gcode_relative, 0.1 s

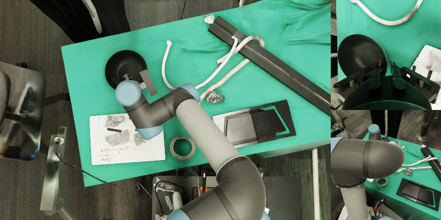R 453 427 47, 20 4 -98, -86 -47 -20, 22. Camera 260 294 1218, 10 1 -99, 4 -100 -1

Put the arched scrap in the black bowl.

G91 G1 X-7.0 Y-2.5 Z11.0 A-0.2 B0.5 C-0.3 S62.5
